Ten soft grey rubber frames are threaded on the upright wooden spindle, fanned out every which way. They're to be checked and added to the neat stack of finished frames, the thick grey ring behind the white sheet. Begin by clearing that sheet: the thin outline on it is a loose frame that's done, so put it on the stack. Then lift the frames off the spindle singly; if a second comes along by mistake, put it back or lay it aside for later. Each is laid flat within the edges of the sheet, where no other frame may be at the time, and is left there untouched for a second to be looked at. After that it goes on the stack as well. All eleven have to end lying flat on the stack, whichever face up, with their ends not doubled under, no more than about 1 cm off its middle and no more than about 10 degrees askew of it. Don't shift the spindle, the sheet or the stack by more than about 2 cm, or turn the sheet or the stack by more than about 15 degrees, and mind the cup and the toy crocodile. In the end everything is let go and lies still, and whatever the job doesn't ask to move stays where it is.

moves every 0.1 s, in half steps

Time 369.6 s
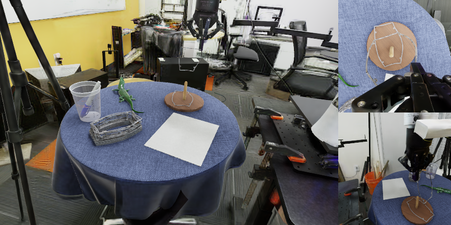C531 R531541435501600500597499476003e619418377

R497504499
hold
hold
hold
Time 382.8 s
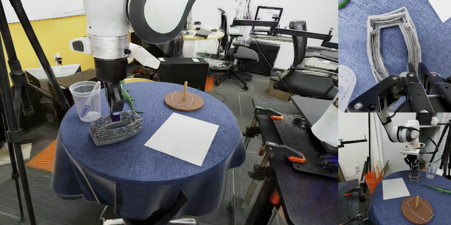C531 R468575371499600501544502410013e570447387

R587418610497470495500
R609438639495460496500
R621454650494454495500
R623468646495448496500
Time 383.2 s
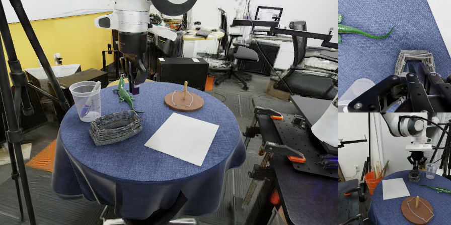C531 R480566394501600502562501421013e582437393

R619476639493444497500
R614484633493440500500
R609490632492438503500
R598496622492440503500
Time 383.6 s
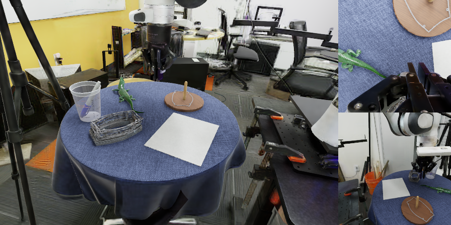C531 R497564419503600502583499445013e593432399

R588498615493440504500
R566498583493444504500
R547498555493448504500
R528498527493456504500
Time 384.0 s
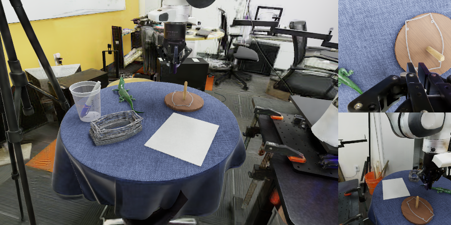C531 R509564436504600502596497471013e599431403

R514496510495462506500
R505496497495476506500
R502496492495488506500
R499496488496496505500
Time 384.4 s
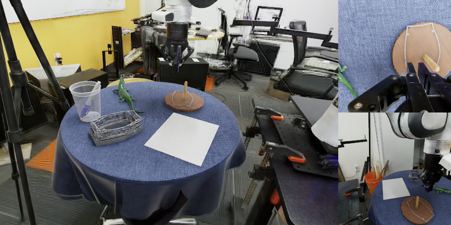C531 R510564438503600502599497484013e600431404

R498496489496498505500
R498496489496500505500
R498496489496500505500
R499496491496502505500
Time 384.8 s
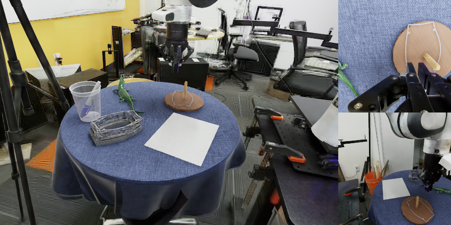C531 R510564437502600501599498484013e601430404

R500498493
R501498497
hold
hold
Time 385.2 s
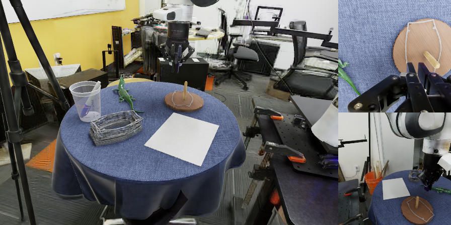C531 R510564437501600500599499484013e601430404

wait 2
R499518506
R501534512
R503564522
R502588532
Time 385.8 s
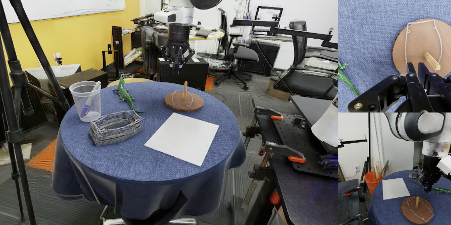C531 R511566437500600499599500483013e601431405

R500600532
R496602527
R490592517
R485578513
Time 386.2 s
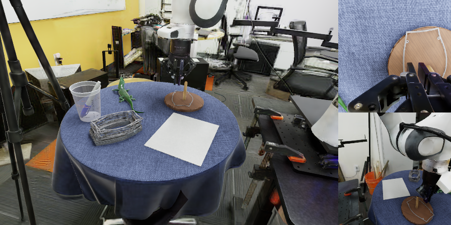C531 R513578440500600498599500484013e598436411

R482566512
R482558512
R483550514
R484548516505500497500
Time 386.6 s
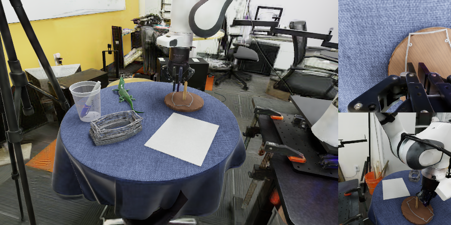C531 R513584439500600497599500484013e595440414

R486542515505500497500
R486540515505502497500
R486534515506502498500
R487528513506502498500
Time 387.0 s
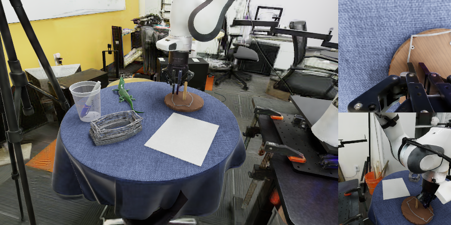C531 R512588440500600497599500484013e593442416

R487522513506500498500
R489520512505500497500
R489518512505500497500
R489520512505500497500
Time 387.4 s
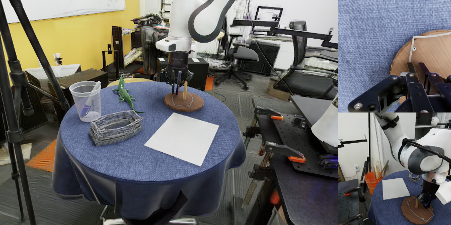C531 R512588440499600498599500484013e593442416

R492518510505502497500
R495514506
R498508504
hold
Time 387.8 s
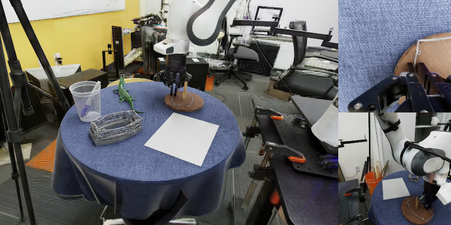C531 R511590441500600500599500484013e591444416

hold
R503502501
R504502499
R504502499
R504502499
R504502499
R504502499
R504502499
R504502499
R503502501499500498487
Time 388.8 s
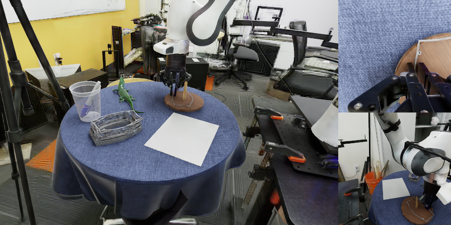C531 R510590441500600500599500483011e591444416

R504502502499500498487
R503502501499500498490
hold
R503490498
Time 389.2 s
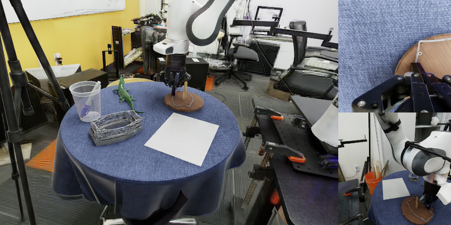C531 R511590441501600500599499483002e591444416

R503480498
R503456498
R501432497
R498396497
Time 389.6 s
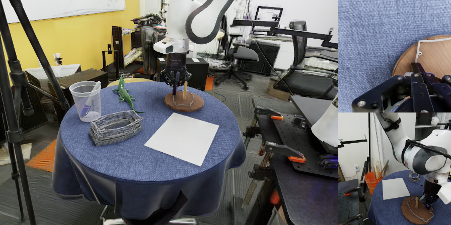C531 R511588442503600500599497483002e592443416

R497366495
R497358492
R503360491
R507390486
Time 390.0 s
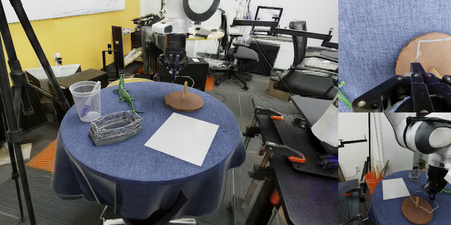C531 R510572443503600501598497482002e597436411

R510418483
R512450482
R511468480498496504498
R509478482496496505498
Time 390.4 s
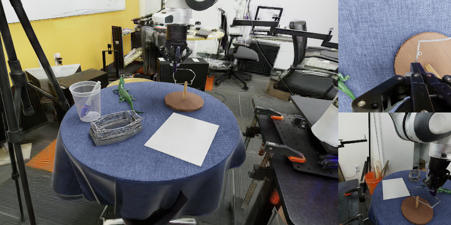C531 R510566443503600501598497483002e599433407

R508480483496498505498
R506478484496498505498
R503476483496498505498
R503478486
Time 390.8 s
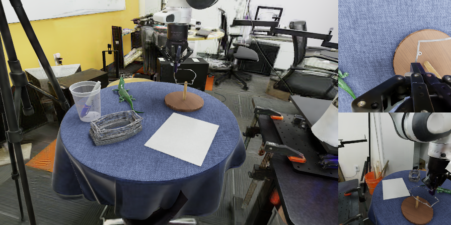C531 R511565442502600499599498483002e600432407

R503484491
R504492495
hold
hold
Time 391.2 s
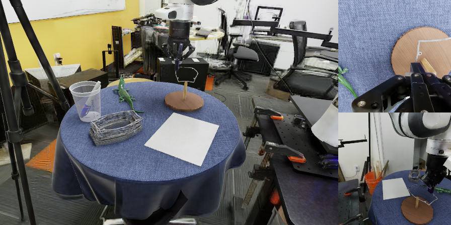C531 R512563441502600500599498484002e602430405

R494504502
R494504502
R494504502
R494504502
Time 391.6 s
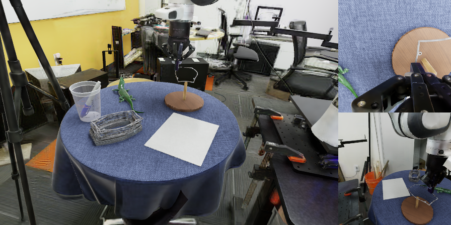C531 R511563441501600500599499484002e602430405

R496504501
R496504501
R496504501
R496504501
R497502502
R497500502
R497500502
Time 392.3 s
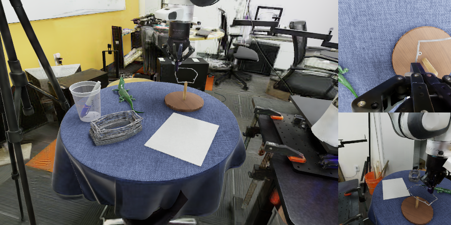C531 R511564441501600499599499484002e601431405

R500498483500514500498
R503498462500528500498
R513498412502548499498
R523498366503562498498
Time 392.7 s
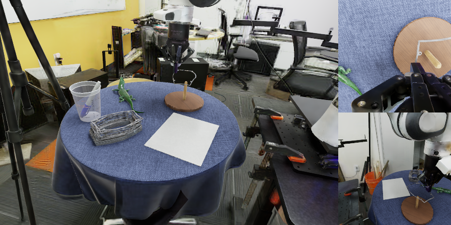C531 R510565435500600497595499469002e601430403

R536504328505574497498
R547510313506580498498
R556538322508582497498
R558568337508584497498
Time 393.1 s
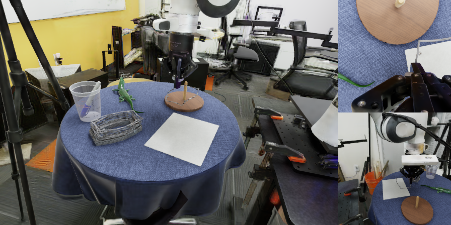C531 R512570407500600496576497436002e599427394

R553594368506576498498
R545612395506568498498
R531606435506548498498
R521596464503530498498
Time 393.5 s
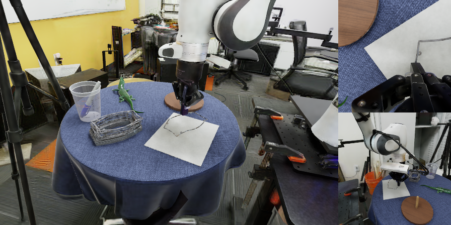C531 R518584389500600497553498415002e592430391

R511570488503516498498
R504550502504508499498
R497526507506504501498
R495512506506502501498
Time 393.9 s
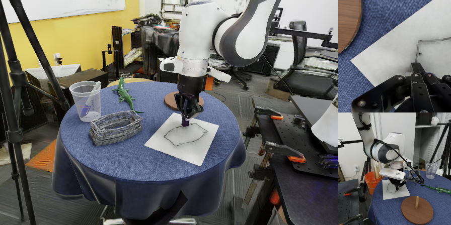C531 R519592388501600497548497412002e586434393

R496502505
R498500504
hold
hold
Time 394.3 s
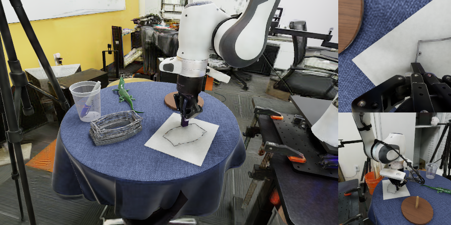C531 R519592389500600498548498412002e586434393

R501500502504500499521
R501500502503500501521
R501498502502500499519
R501498502500500500509
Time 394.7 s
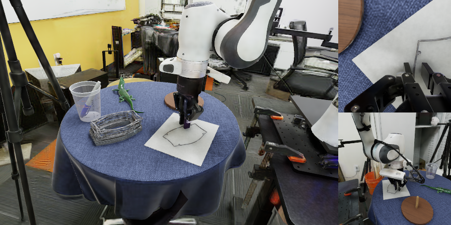C531 R519593389500600499548499412023e585434393

R502482499
R503468498
R522456465500492500500
R547446434499484498500
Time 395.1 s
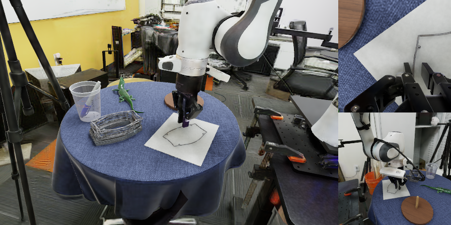C531 R517591388499600499549500413023e586434392

R568456415499468496500
R579466413501458494500
R569476438502454496500
R556484462502456496500
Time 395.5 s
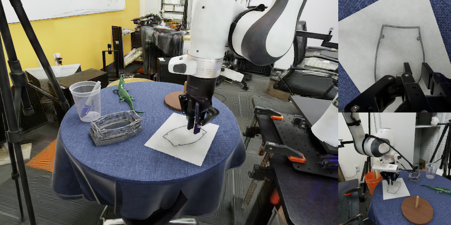C531 R525587373500600499565499424023e591429387

R538488484502468499500
R525490498502480499500
R518492502500488500500
R514492503500492500500
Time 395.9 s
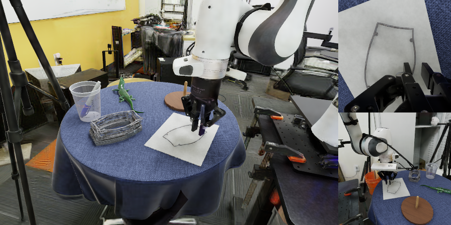C531 R527586372501600499571499430023e592428385

R514492503500494500500
R514492503
R512492504
R509492503
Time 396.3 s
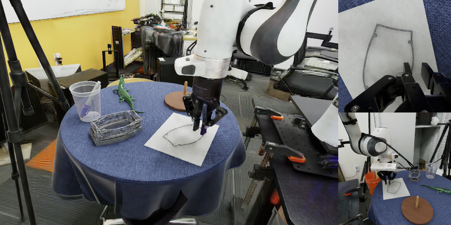C531 R528586372501600499573499432023e593427385

R504496502
hold
hold
R498502497
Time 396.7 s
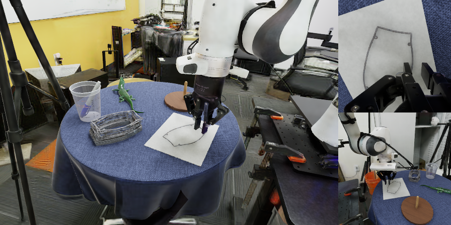C531 R529585373501600500573499432023e594427385

R498502497
R498502497
hold
hold
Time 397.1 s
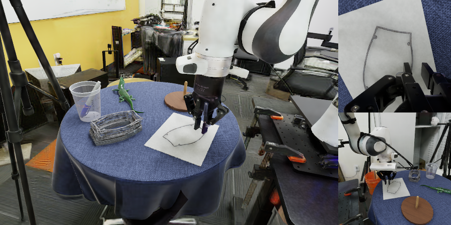C531 R529585373501600499573499432023e594427385

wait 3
R499516498
R499530498
R499542498
R499550498
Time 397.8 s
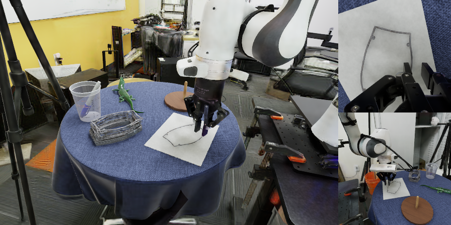C531 R529587372500600499573499432023e593428385

R496546501
R491540501
R489528502
R488518503
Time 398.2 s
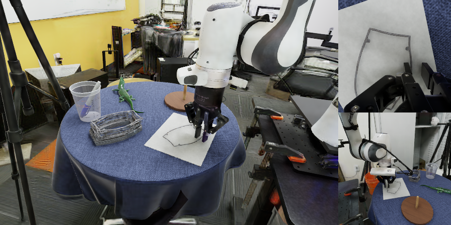C531 R530592372501600498573498432023e588431387

R489512505
R489508505
R492506506
R492506506
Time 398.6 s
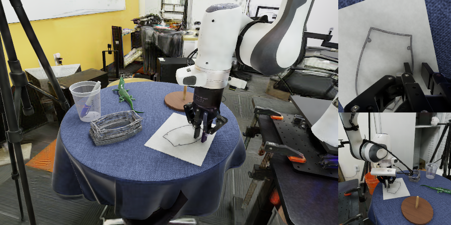C531 R530592372501600498573498432023e587431387

R494506502
R496506501
R498504501
hold
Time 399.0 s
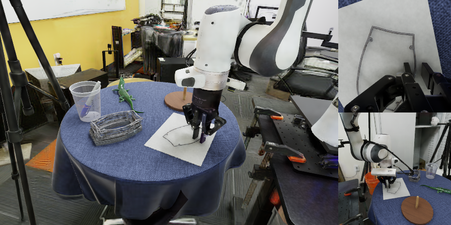C531 R529593372501600499573499432023e586432387

hold
hold
R501500502500498500477
R501500502500498500477
